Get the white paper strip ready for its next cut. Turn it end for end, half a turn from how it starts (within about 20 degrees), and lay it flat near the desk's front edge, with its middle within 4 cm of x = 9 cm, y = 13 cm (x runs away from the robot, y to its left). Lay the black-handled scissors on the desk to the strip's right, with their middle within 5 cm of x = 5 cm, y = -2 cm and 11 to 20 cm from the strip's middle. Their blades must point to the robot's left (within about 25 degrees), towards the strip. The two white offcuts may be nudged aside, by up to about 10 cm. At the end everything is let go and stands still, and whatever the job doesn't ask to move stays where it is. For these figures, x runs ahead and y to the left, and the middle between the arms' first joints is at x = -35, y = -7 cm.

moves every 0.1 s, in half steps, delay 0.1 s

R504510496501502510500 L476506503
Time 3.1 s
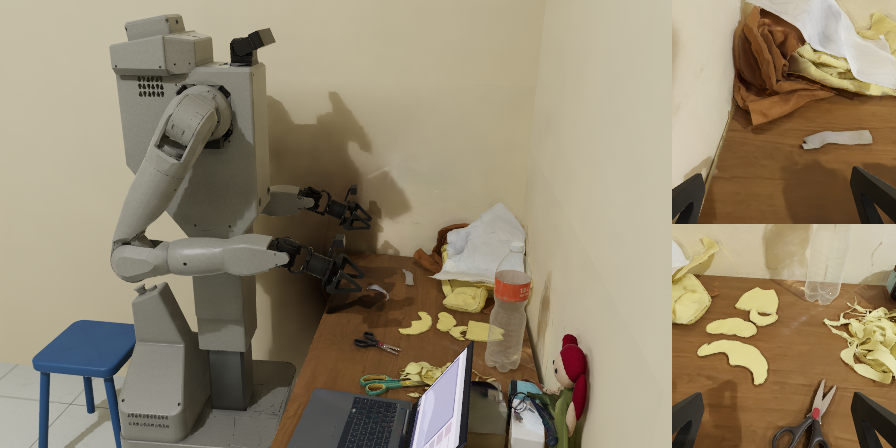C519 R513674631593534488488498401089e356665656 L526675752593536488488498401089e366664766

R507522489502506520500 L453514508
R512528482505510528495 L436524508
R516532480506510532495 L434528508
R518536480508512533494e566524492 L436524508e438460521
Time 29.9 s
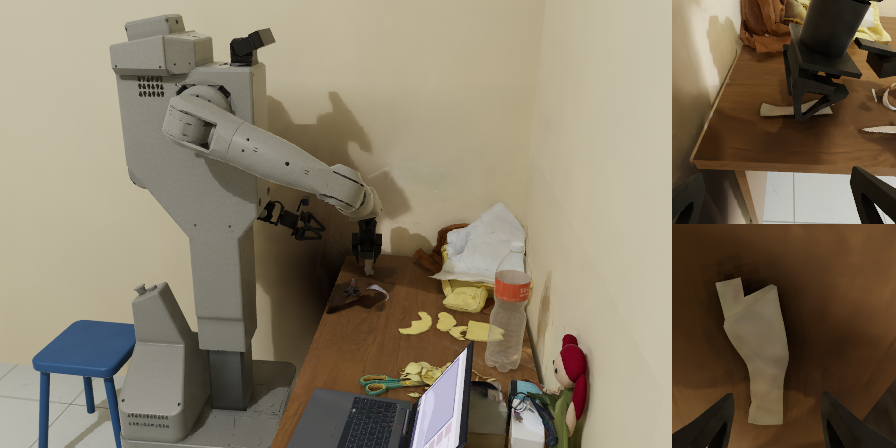C519 R522707745501597523400499506053e495613635 L485686757593536488488498401089e331635772

R505420477e516446468
R502452484e512460480
R507478491
R504496498
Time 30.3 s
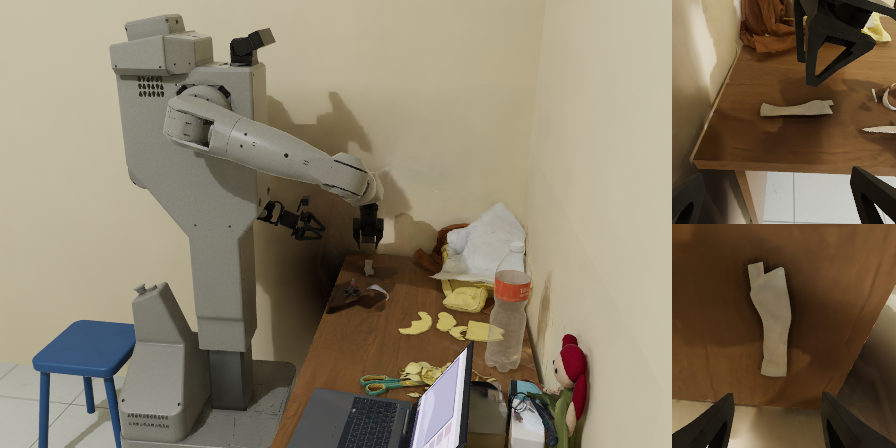C519 R524693742502597523400500506053e498605630 L485686757593536488488498401089e331635772

R496502498
hold
hold
hold
hold
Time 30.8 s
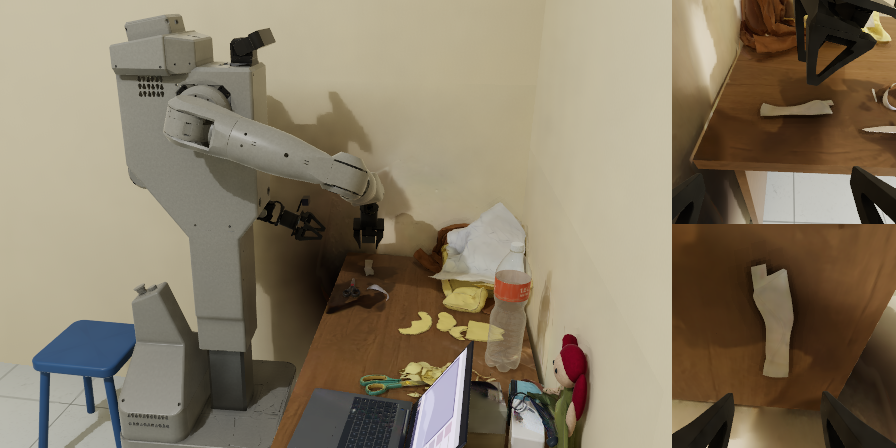C519 R523694742502597523400500506053e498605630 L485686757593536488488498401089e331635772

hold
hold
hold
hold
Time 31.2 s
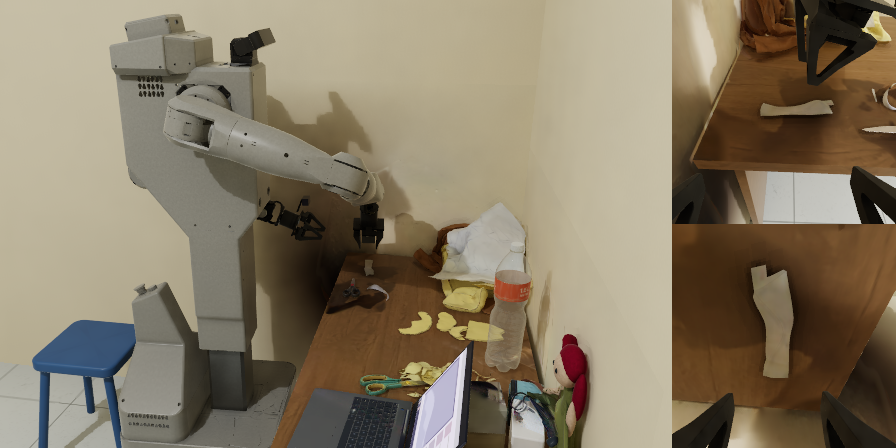C519 R523694742501597522400500506053e498605630 L485686757593536488488498401089e331635772

hold
hold
hold
hold
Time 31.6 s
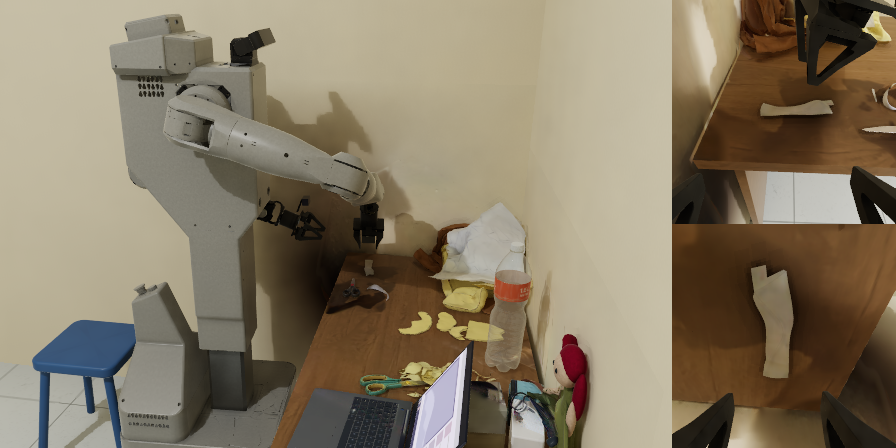C519 R523694742501597522400500506053e498605630 L485686757593536488488498401089e331635772

hold
hold
hold
hold
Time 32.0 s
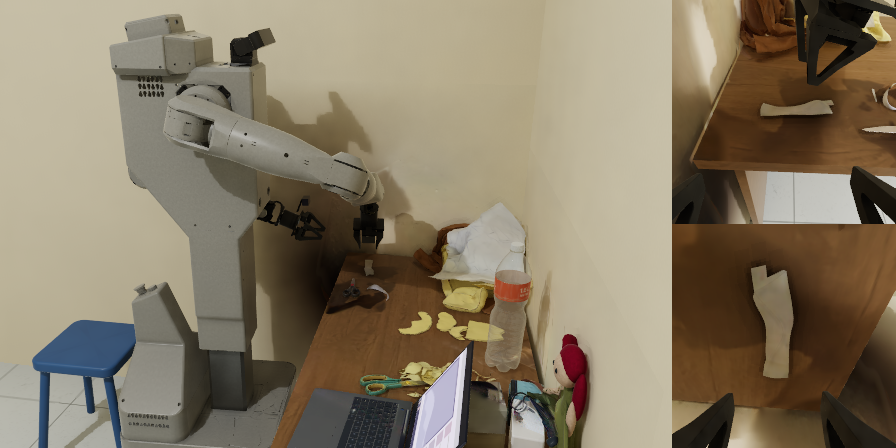C519 R523694742501597522400500506053e498605630 L485686757593536488488498401089e331635772

done
